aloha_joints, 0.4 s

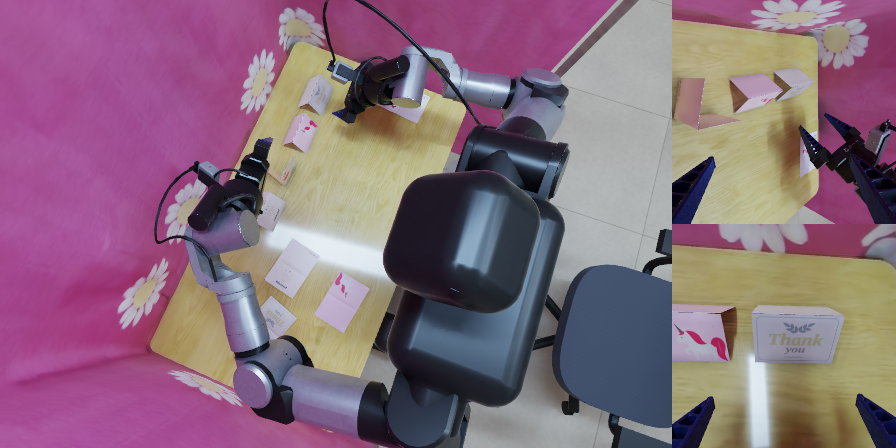R joints 14 -50 -10 -116 -43 55 -80, 359 -434 102, 64 -3 -76, 0 -100 4, 102. L joints -71 25 -42 -77 81 61 39, 447 -155 262, 15 -74 -66, -8 -68 73, 103. Camera 185 85 1193, 6 -16 -99, -94 -33 -1
[-1.248, 0.441, -0.740, -1.339, 1.411, 1.069, 0.678, 1.00, 0.248, -0.867, -0.177, -2.031, -0.744, 0.952, -1.391, 0.99]

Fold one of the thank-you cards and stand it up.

done
